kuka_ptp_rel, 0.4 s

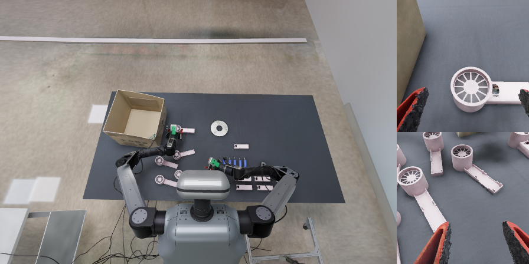R joints 5 130 -37 -73 -46 44, 311 -54 134, 36 75 -55, 90 -44 -1, 47. L joints -13 146 -73 86 69 -87, 573 175 96, 83 -6 -55, -7 -100 0, 81. Camera 73 28 1246, 39 -2 -92, -1 -100 2

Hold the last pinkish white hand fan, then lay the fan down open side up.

R: PTP_REL {A1 0.06, A2 -0.01, A3 -0.08, A4 0.25, A5 0.17, A6 -0.06}
R: GRIP(48.0)
L: PTP_REL {A1 2.28, A2 5.06, A3 -13.89, A4 2.29, A5 -8.84, A6 -0.40}
L: GRIP(81.7)
